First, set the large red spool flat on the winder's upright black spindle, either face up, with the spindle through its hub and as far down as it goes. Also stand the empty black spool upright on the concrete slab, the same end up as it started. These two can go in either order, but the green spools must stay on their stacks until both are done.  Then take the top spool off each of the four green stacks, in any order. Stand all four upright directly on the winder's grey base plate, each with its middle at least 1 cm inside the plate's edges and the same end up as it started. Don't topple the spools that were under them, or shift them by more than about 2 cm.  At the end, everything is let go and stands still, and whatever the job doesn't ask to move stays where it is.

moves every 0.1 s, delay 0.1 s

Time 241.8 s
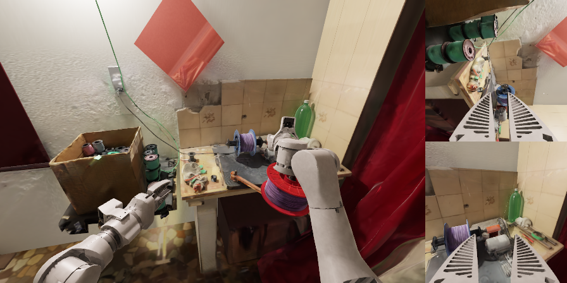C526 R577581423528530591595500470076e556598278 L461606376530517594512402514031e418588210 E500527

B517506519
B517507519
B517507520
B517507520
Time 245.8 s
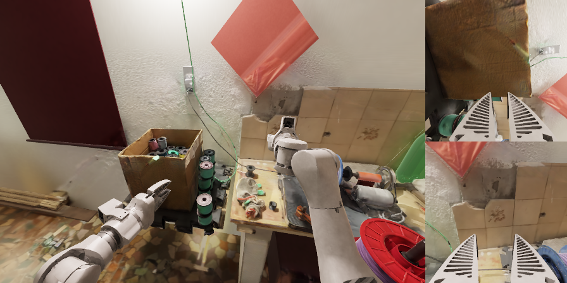C527 R574583421529530591595500470076e554600276 L459608374530517594512402514031e415590208 E500527

hold
hold
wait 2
R497506503498499500500
R495513507496498500500
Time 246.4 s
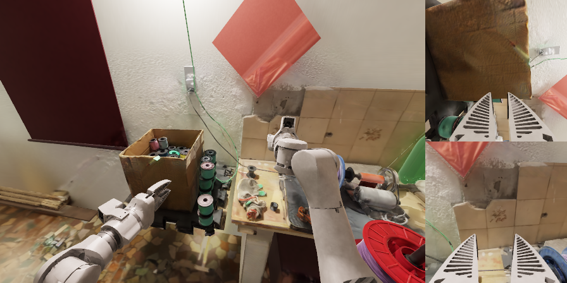C527 R574584421529530591595500470076e552600277 L458609375530517594512402514031e413591209 E500527

R492523511494495501500
R490529513492494502500
R491531513492494501500
R489530514492493501500
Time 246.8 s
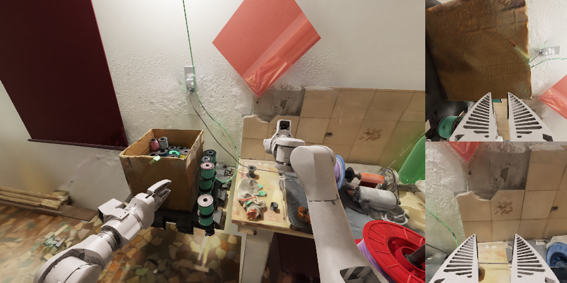C527 R570593426523538590597499475076e553599281 L458609375530517594512402514031e413591209 E500527

R491531512492493501500
R491531511492493501500
R491532510492493501500
R492531509492492501500
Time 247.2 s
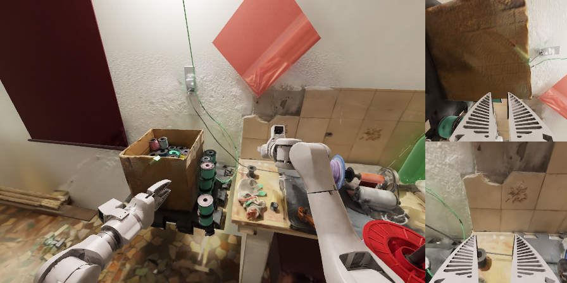C527 R565605431513548587599499486076e557597285 L458609375530517594512402514031e413591209 E500527

R492532508493492501500e523494511
R492532507493492500500e524494510
R495531507494492499500
R493527506495492500500
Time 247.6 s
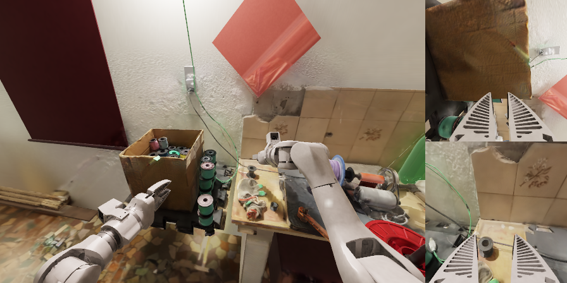C527 R561619434503556583600499498076e564595289 L458609375530517594512402514031e413591209 E500527

R496517503496495501500
R497514502497496500500
R494516501497495500500
R497515501497496500500
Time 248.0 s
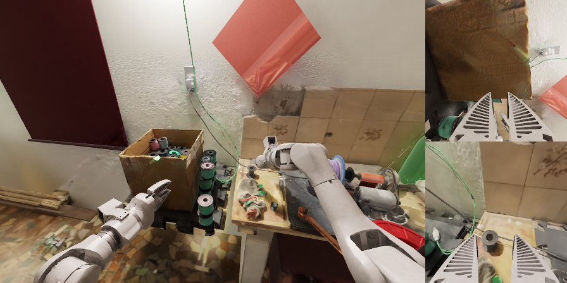C527 R558627436496561579600499506076e568593292 L458609375530517594512402514031e413591209 E500527

R498511501498497500500
R498508501e512497502
R499507501499498500500e512497501
R504505501
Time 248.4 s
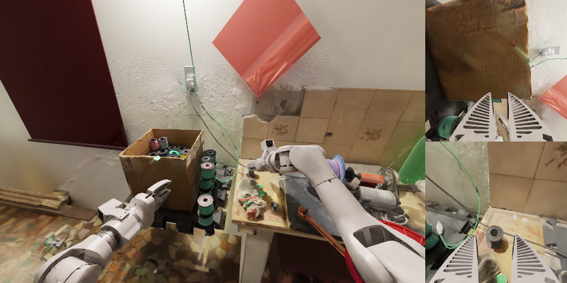C527 R556631436492563577599499510076e571592292 L458609375530517594512402514031e413591209 E500527

R500505500499498500500
R499506500
R501505501499499500500
R500505500
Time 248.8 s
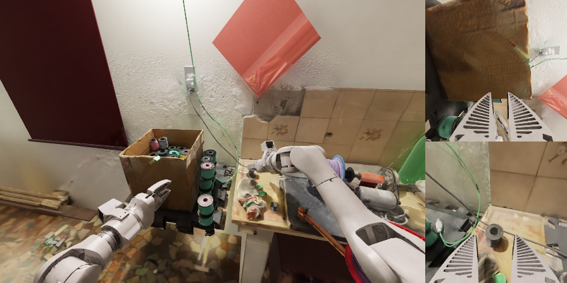C527 R555634436491564576599499513076e573591293 L458609375530517594512402514031e413591209 E500527

R501503500499499500500
R501502500e506498501
R502501500
R502500500
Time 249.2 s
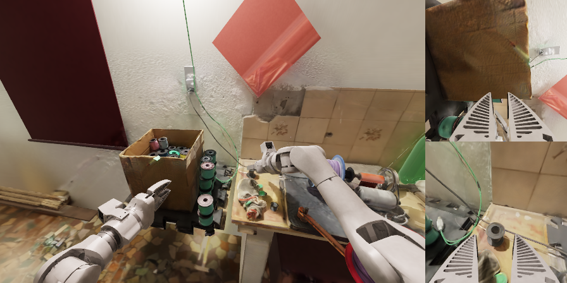C527 R555635436490565576599500514076e574591294 L458609375530517594512402514031e413591209 E500527

hold
hold
hold
hold
hold
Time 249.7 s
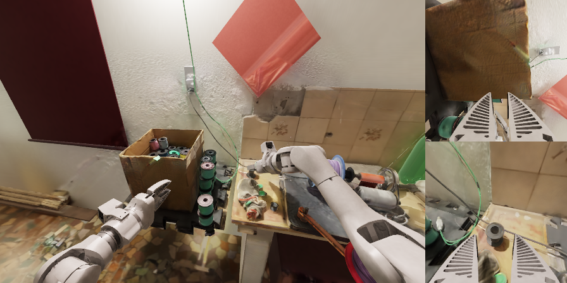C527 R555635436490565576599500514076e574590294 L458609375530517594512402514031e413591209 E500527

R500504504
R499507508
R497511514
R496514519
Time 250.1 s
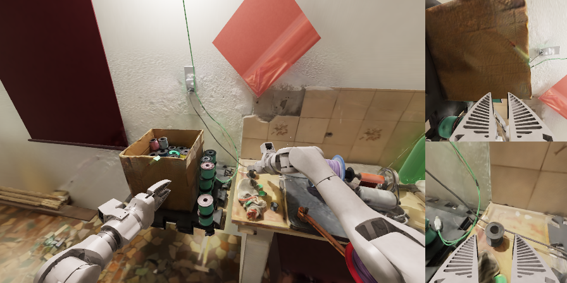C527 R555638438490565575599500514076e574589295 L458609375530517594512402514031e413591209 E500527

R495514521
R496512521
R497509517
R498506513
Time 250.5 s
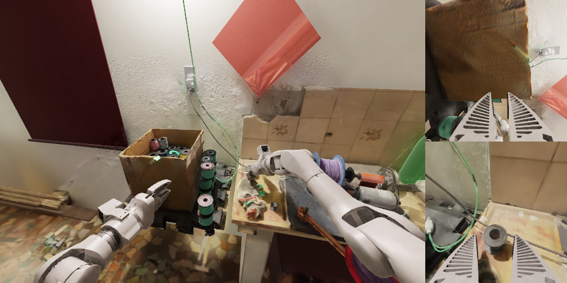C527 R554644445490565575599500513076e570586299 L458609375530517594512402514031e413591209 E500527

R498502507
R498499503
R498498501500500500460
R498499500500500500460
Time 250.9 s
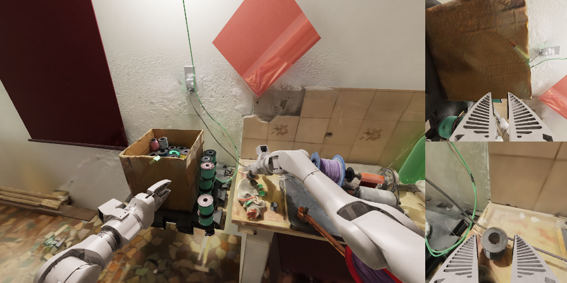C527 R554645448490565575599500513066e569584301 L458609375530517594512402514031e413591209 E500527

R499500500500500500460
R500500500500500500460
R500500500500500500460
R500500500500500500460
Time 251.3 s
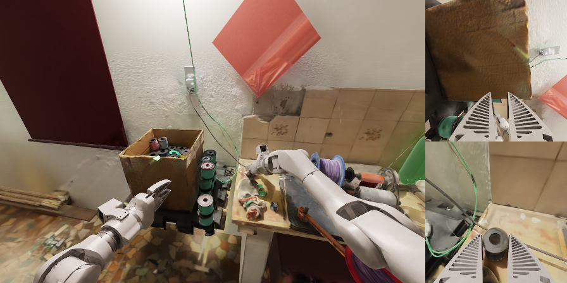C527 R553645448490565576599500513054e569584302 L458609375530517594512402514031e413591209 E500527

R501493500
R501486500
R503471502
R504459503
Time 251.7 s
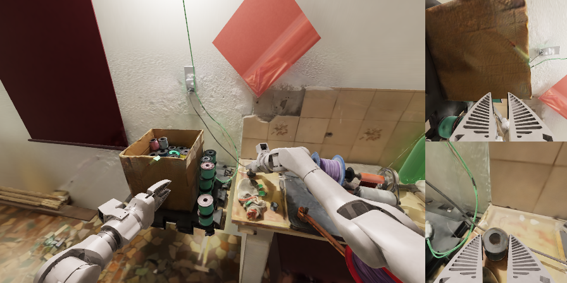C527 R554641448490565575599500513054e569584302 L458609375530517594512402514031e413591209 E500527

R505453504
R504454503
R503465502
R502475502
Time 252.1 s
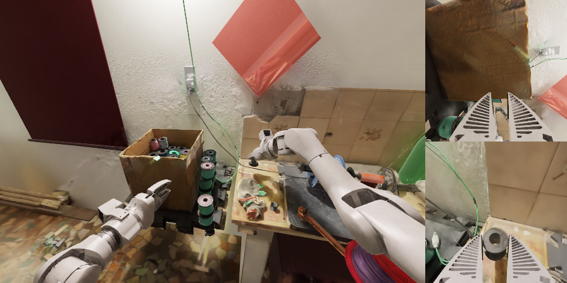C527 R555625449490565575599500513054e571580306 L458609375530517594512402514031e413591209 E500527

R501488501
R500495500
R499499499
hold
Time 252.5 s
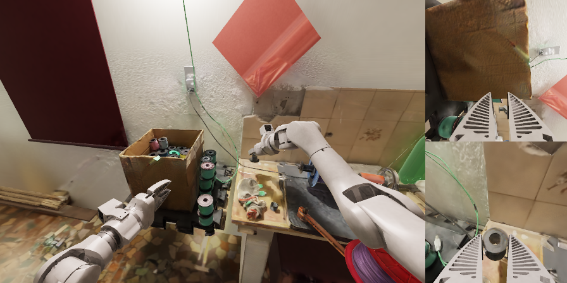C527 R556620450490565576599500513054e571578307 L458609375530517594512402514031e413591209 E500527

hold
hold
hold
hold
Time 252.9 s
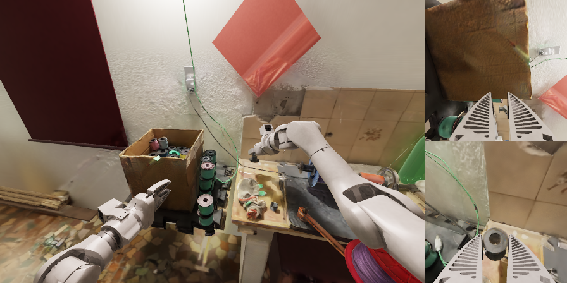C527 R556620449490565576599500513054e571578307 L458609375530517594512402514031e413591209 E500527

R508496499500501500505
R515492499500503500500
R523488498500506500500
R527485497500507500500
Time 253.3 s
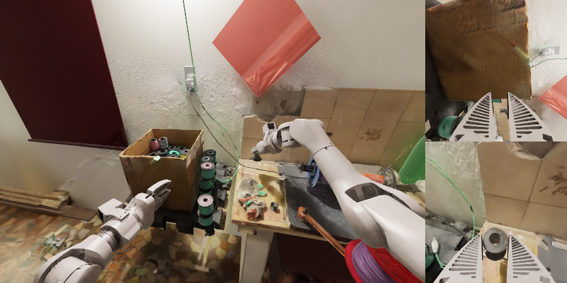C527 R561617449493564576600500510054e572577307 L458609375530517594512402514031e413591209 E500527

R526485496500507500500
R526485496500506500500
R526486496500506500500e507495503
R528485497500507500500
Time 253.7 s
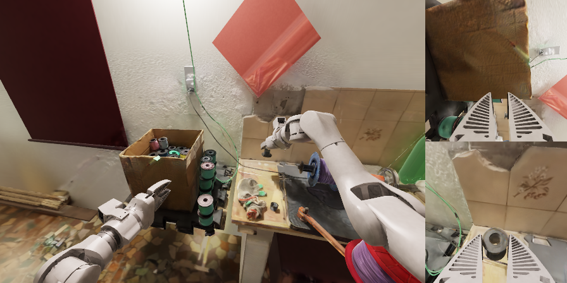C527 R572611448500564576600500499054e573576308 L458609375530517594512402514031e413591209 E500527

R533481498500508499500
R530481498500507500500
R527483498500506500500e509491504
R528485498500506500500e512492503
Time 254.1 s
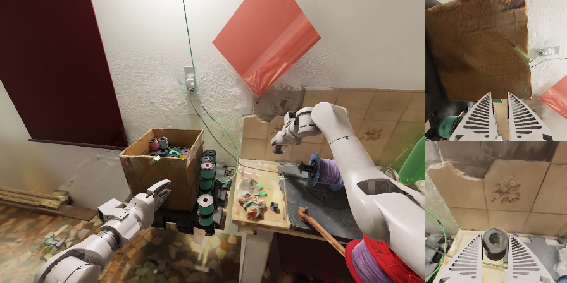C527 R585605446508565576599500489054e575574310 L458609375530517594512402514031e413591209 E500527

R536486498501506499500
R536487498501506500500
R535490497500505500500
R534493496500505500500
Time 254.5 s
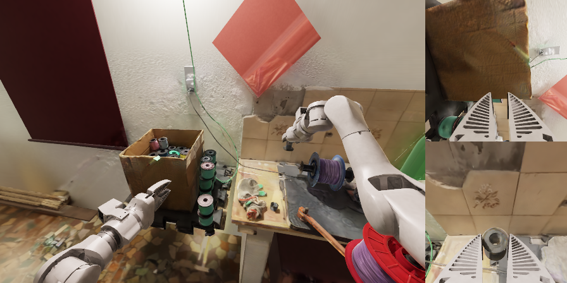C527 R599600445515565575598500480054e580571310 L458609375530517594512402514031e413591209 E500527

R534495496500504500500
R534497496500503500500e524493495
R536497496500503500500e527493494
R545496496501505499500
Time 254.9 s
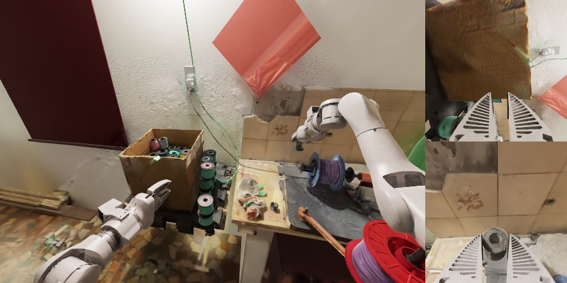C527 R611599443518565574597500476054e586569309 L458609375530517594512402514031e413591209 E500527

R539497496501504500500
R536499496500503500500
R538499496500503500500
R539497496501504499500
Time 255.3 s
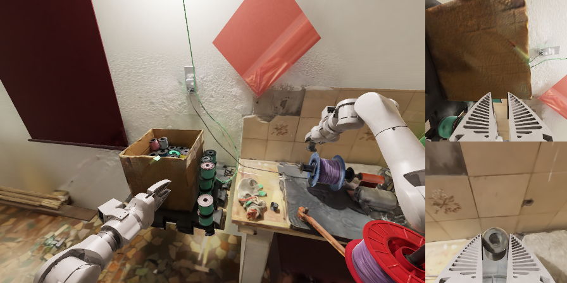C527 R626599441521565573596501472054e593566308 L458609375530517594512402514031e413591209 E500527

R539497496501504499500e519491494
R538498496500503499500e519489494
R542495496501504499500
R540495497501504500500
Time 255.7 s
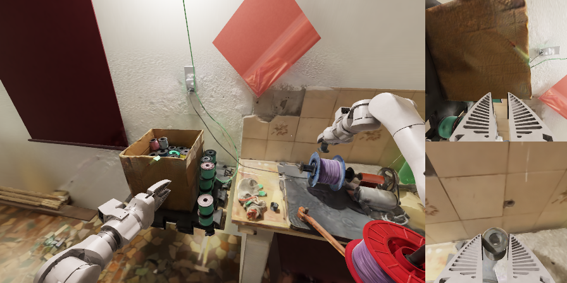C527 R641599439524565572595500468054e600563306 L458609375530517594512402514031e413591209 E500527

R539497496501504499500
R539495496501504499500
R538498496500503499500
R538498496501503499500
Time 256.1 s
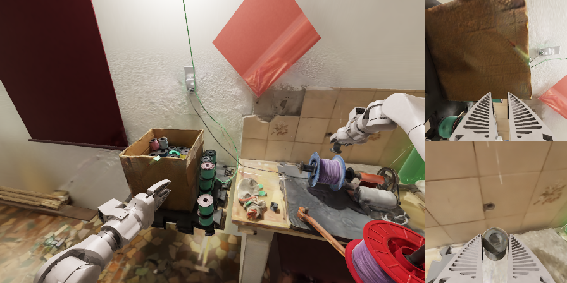C527 R655600437528565571593500463054e603559305 L458609375530517594512402514031e413591209 E500527

R537502496501503500500
R536509496500503499500
R530516497501503499500
R523522497
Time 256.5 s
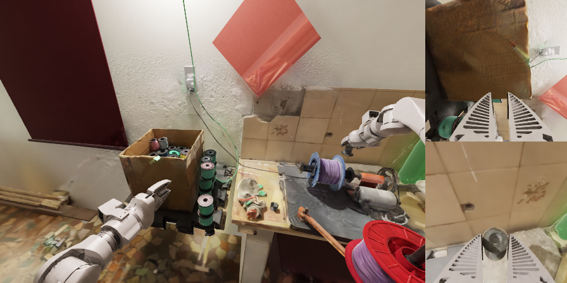C527 R669603435530565570592500460054e605555306 L458609375530517594512402514031e413591209 E500527

R514531496
R509533496
R503523498
R500519499
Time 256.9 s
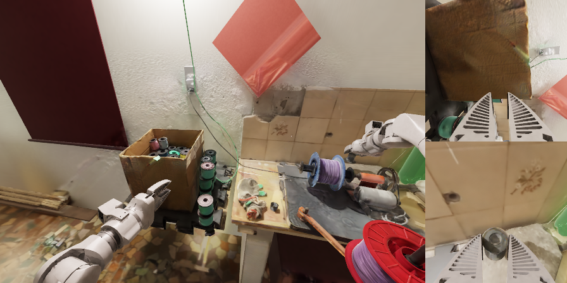C527 R674613434531564570591501459054e604558305 L458609375530517594512402514031e413591209 E500527

R500519500
R500520499
R499516500
R499512500
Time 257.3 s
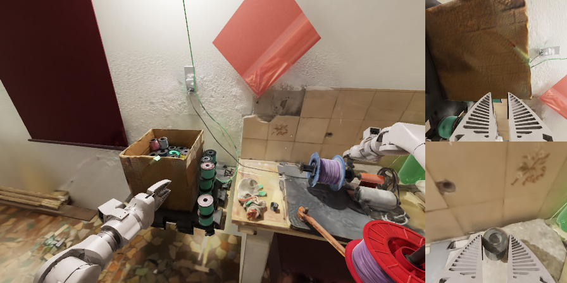C527 R674620434531564570591501458054e603560305 L458609375530517594512402514031e413591209 E500527

R499510500
R500509500
R500508500
R499507500
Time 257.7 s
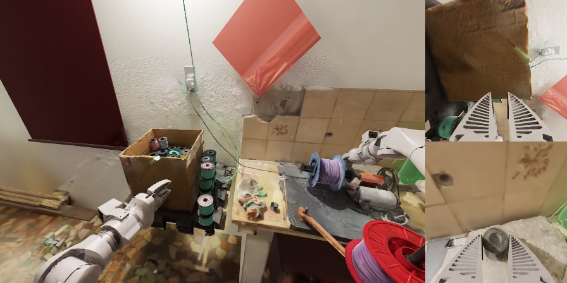C527 R674623434531565570591501458054e602561305 L458609375530517594512402514031e413591209 E500527

R499506501
R499507500
R500506501
R500504501
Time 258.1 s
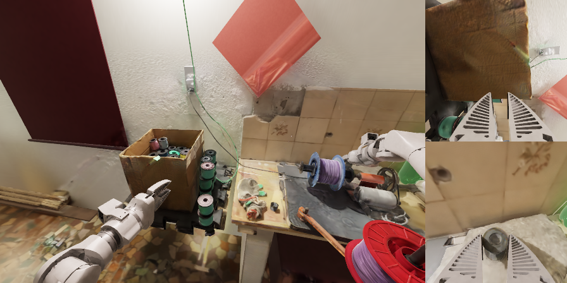C527 R674626433531565570591501458054e602561305 L458609375530517594512402514031e413591209 E500527

hold
hold
hold
hold
hold
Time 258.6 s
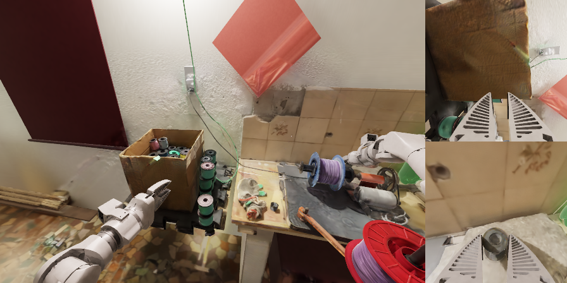C527 R674626434531565570591500459054e601561306 L458609375530517594512402514031e413591209 E500527

hold
hold
R500500500500501500517
R500500500500501500517
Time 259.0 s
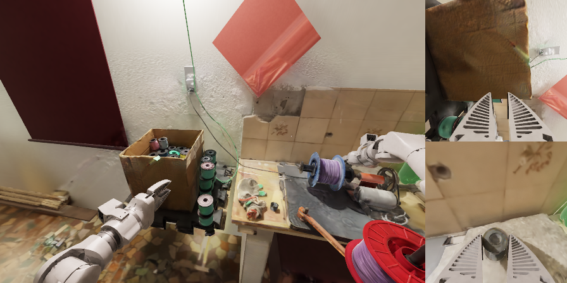C527 R674626434532564570591500459057e601561306 L458609375530517594512402514031e413591209 E500527

R500499500500500500510
hold
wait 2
R500494497
R499488495
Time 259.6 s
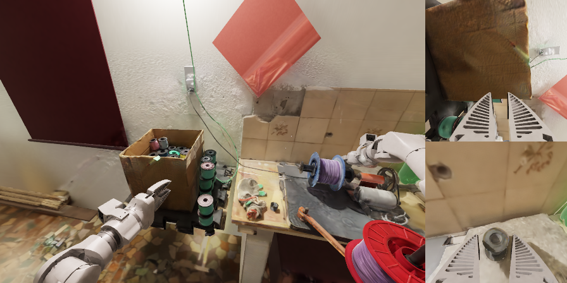C527 R674625434532564570591500459069e601562305 L458609375530517594512402514031e413591209 E500527

R496480490
R495472487
R495464489
R495459493
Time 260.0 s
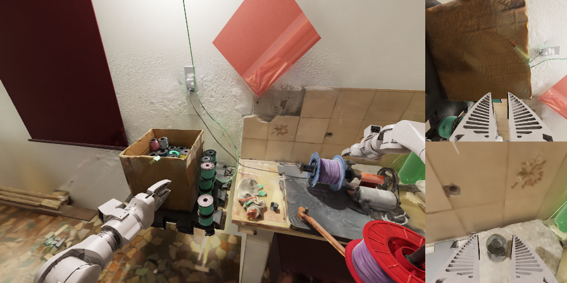C527 R672614431532564570591500458069e606562301 L458609375530517594512402514031e413591209 E500527

R495457497
R496457499
R497469500
R497479500
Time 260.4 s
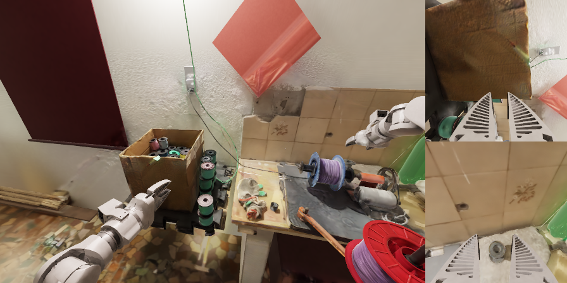C527 R671598430532564569591499458069e609558301 L458609375530517594512402514031e413591209 E500527

R498490500
R499496500
hold
hold
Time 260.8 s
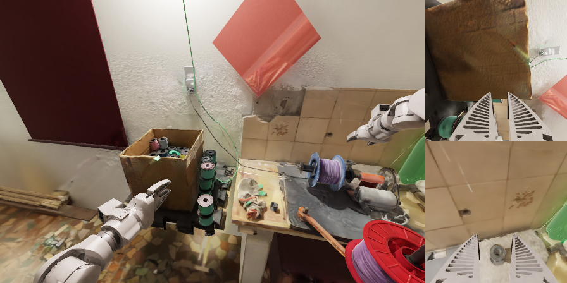C527 R670594430532564570591500458069e609556302 L458609375530517594512402514031e413591210 E500527

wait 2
B503506496
B503511492
B503516489
B502519488
B501521487
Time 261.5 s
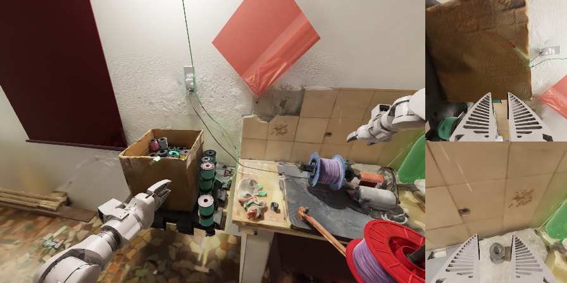C527 R670594430532564570591500458069e609556302 L457609375531517594512402514031e413591210 E500527

B500522487
B499522487
B499523487
B499523487
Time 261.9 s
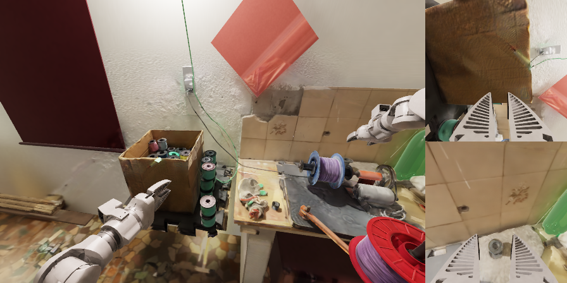C526 R671589430531564570591500459069e611551302 L459604374530517594512402514031e416585208 E500527

B499523486
B499523486
B499522487
B499522487
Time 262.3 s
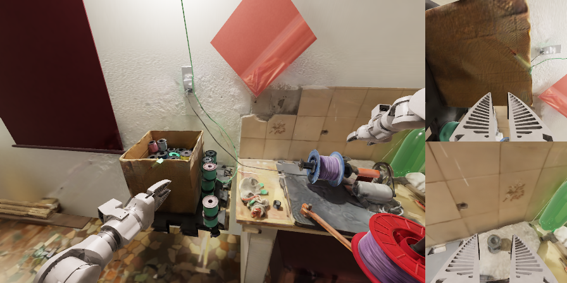C528 R668592428532564570591500458069e607554300 L455607374531517594512402514031e411589208 E500527

B499522487
B499522487
B499523486
B499523486
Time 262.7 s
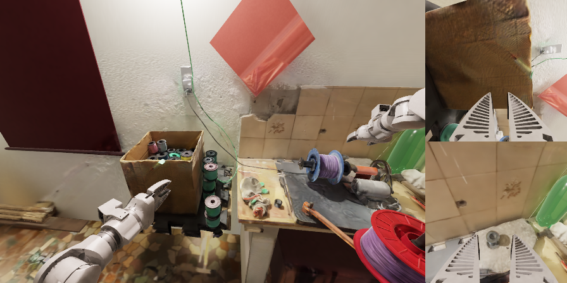C527 R672596430532564569591500458069e611558302 L460610377531517593512402514031e414592211 E500527

B499523486
B499518491
B499513495
B499508498
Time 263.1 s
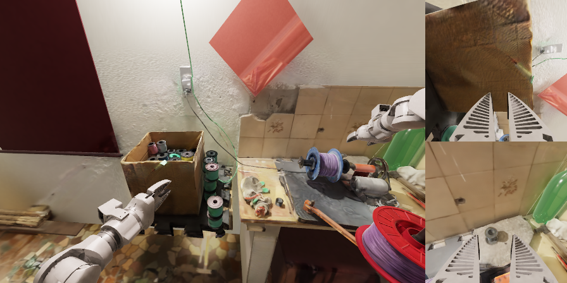C527 R673593434531564570591500459069e613555305 L461608377529517594512402514031e418589210 E500527

hold
hold
hold
hold
R492498500501500500511
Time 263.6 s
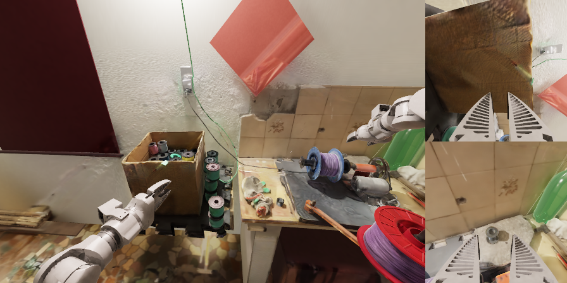C527 R673593434531564570591500459069e613555305 L461608376529517594512402514031e418589210 E500527

R483497500502500500511
R471500500502498499506
R464501500502497499500
R462501500502497499500
